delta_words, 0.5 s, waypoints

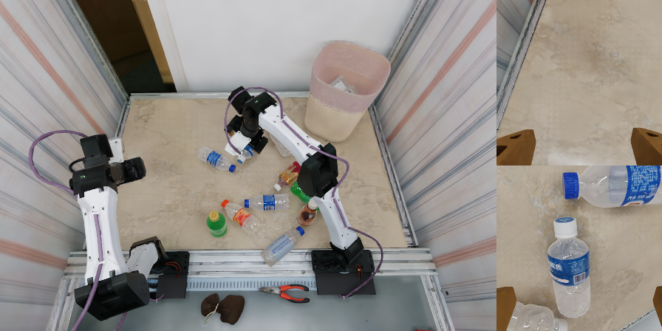R -23 809 560, -22 96 17, -82 -27 50, 92. L -379 725 394, -17 83 53, 95 0 30, 63. Camera 962, -1 87 49, 100 1 0

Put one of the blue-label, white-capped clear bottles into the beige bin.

R down 39 near 8 tipnear 4 ccw 3 tipright 3 open 1 L right 0 tipaway 0 open 1
